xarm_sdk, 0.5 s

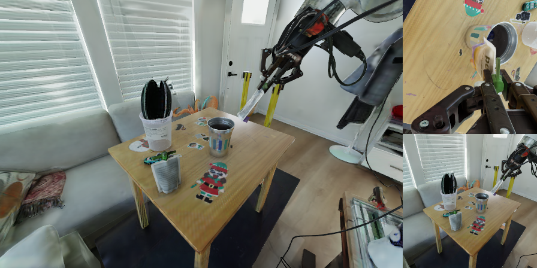R 502 15 249, 40 22 -89, 80 39 46, 16. Camera 386 510 377, 48 -70 -53, -82 -57 1
arm.set_servo_cartesian([502.3, 14.8, 248.6, 152.9, -1.2, 116.5])
arm.set_gripper_position(150)

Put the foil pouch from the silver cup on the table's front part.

arm.set_servo_cartesian([481.3, -15.0, 165.2, 176.7, -0.1, 116.3])
arm.set_gripper_position(0)
